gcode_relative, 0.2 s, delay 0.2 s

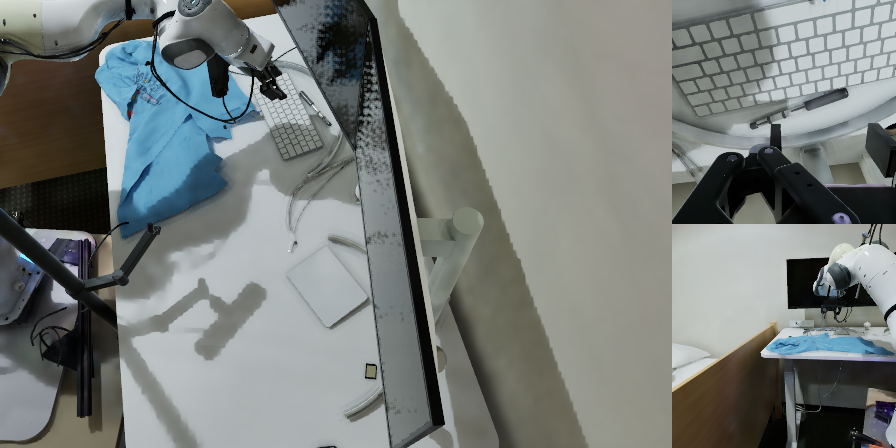R 704 417 123, 39 21 -90, -27 96 11, 65. Camera 897 -507 1156, -3 46 -89, 100 5 -1

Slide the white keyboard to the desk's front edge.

G91 G1 X22.1 Y-17.6 Z-9.6 A1.8 B-1.2 C-2.0 S41.6
